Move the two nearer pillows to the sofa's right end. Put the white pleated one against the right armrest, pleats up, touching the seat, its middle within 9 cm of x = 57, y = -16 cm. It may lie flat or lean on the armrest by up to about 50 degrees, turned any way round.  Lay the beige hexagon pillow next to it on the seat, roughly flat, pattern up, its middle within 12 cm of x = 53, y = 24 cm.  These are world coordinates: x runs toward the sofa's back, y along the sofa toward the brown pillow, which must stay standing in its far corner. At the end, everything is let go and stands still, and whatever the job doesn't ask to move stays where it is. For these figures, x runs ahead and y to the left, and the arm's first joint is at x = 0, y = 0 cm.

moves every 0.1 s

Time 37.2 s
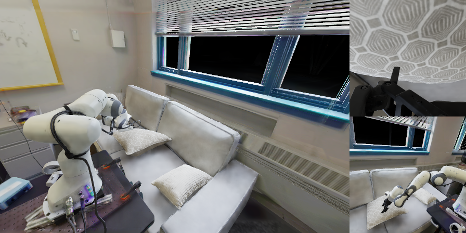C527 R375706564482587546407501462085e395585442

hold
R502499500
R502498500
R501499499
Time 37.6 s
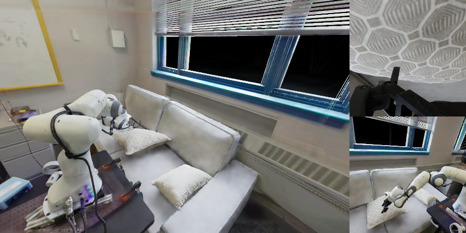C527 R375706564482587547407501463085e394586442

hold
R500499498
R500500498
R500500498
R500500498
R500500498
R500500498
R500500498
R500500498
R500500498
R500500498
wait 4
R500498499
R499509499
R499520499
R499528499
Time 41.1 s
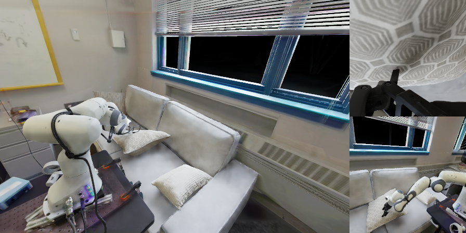C527 R373719562481587546407500463085e393600439

R505513499
R504510500
R504509500
R504509500
R506511497
R508513495
R511516491
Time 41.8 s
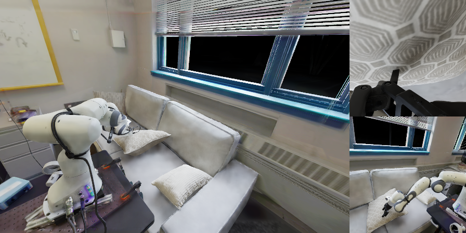C527 R373720562481587546407500463085e393600439

R514519488
R517519483
R521520478
R525519471
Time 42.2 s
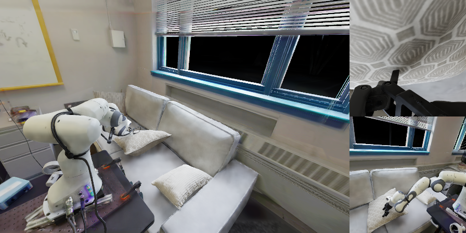C527 R375720561481585549407501463085e395600439

R528518465
R530516459496500499500
R530514455494500499500
R533511449492500499500
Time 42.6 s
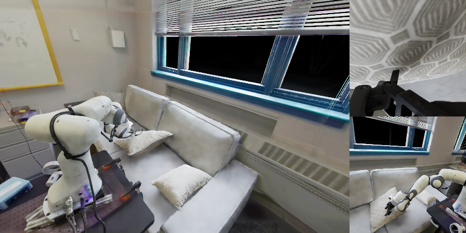C527 R381721556482585549407502463085e400595441

R536509443491500499500
R540510440491501498500
R546511436491502497500
R543516443491502497500
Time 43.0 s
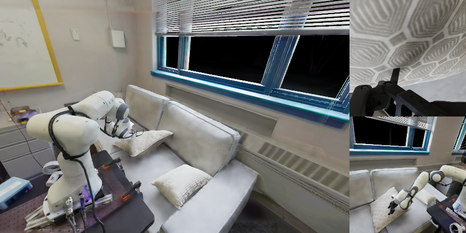C527 R386720547482587546408501462085e406586442

R546513444492502497500
R542510448492502497500
R545510442492502497500
R546510439492502497500
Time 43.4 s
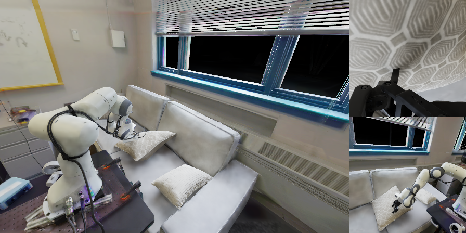C527 R393719537484589543407501462085e412579442

R545510439492502497500
R546510438492502497500
R546510437492502497500
R543509440493502497500
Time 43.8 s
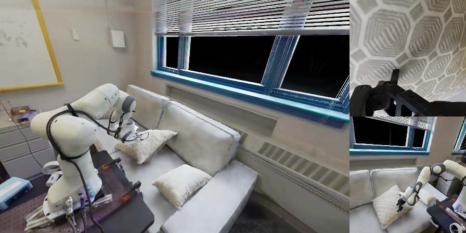C527 R402719525485591538407500464085e419572440

R541508441493501497500
R539506443493501497500
R537504448494501496500
R534500451496501496500
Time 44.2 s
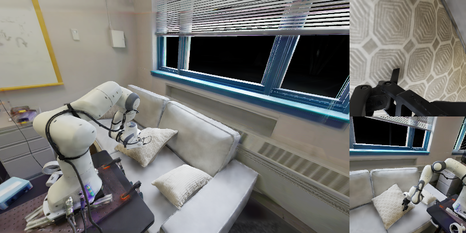C527 R411721509487594532406498465085e426568438

R531497455497500496500
R527494461498499497500
R519491475500499497500
R515488483500499497500
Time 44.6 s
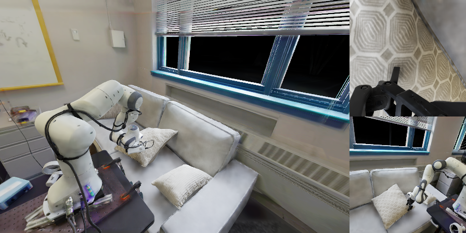C527 R418723495488596527406498467085e430565435

R512487487501499497500
R510488489501498497500
R510489491502499497500
R510490493502499498500
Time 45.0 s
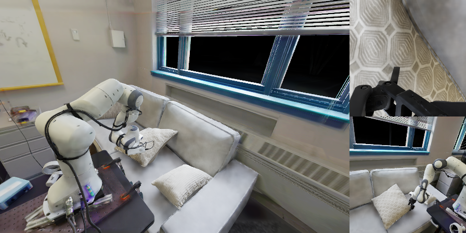C527 R419722490489596525406498467085e431563435

R510490496502499498500
R510490497502498498500
R510490499502498497500
R510490499502498497500
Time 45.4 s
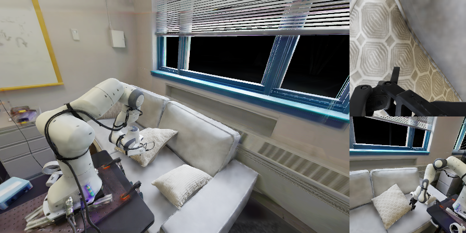C527 R420722486489597524406498467085e432562434

R509491501503499497500
R508491504503499498500
R507491506503499498500
R507491508503498498500
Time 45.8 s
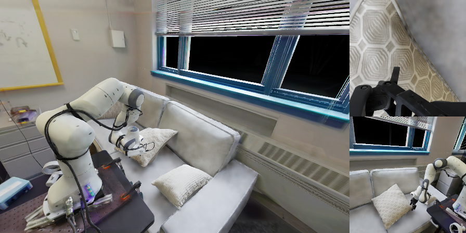C527 R421722484490597523406498467085e433561434

R506491509503498498500
R506491509503498498500
R506493507503499498500
R504495504
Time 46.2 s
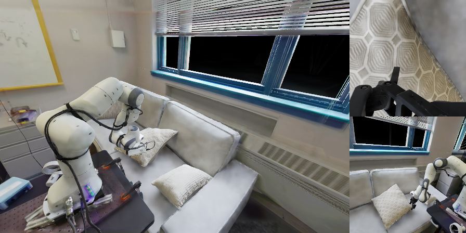C527 R422720486491596525406500466085e433560433

R502498502
hold
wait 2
R496490506501500501500
R493479512
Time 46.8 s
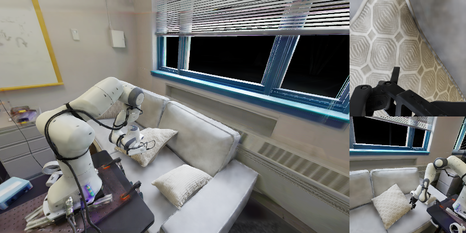C527 R422719487491596526406501465085e432559433

R485465531504500502500
R477455548505500503500
R471457562505500504500
R468463570504500504500
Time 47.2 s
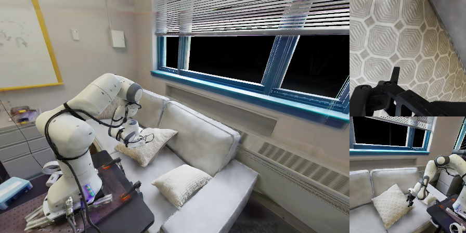C527 R417707501489594533407502463085e430553433

R468476577504501504500
R467487581504502504500
R467499584504502504500
R467508586504502504500
